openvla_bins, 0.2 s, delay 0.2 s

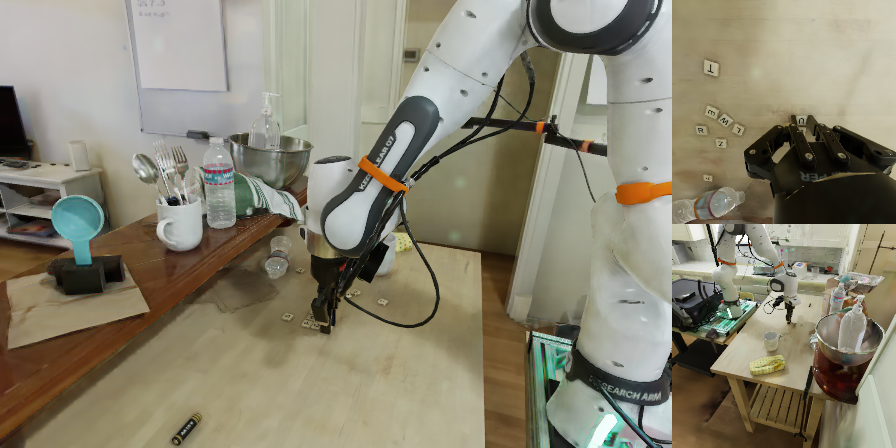R -17 207 840, -3 93 37, -32 34 -89, 27. Camera 517, 4 -93 -37

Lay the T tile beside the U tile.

137 118 133 127 132 129 89
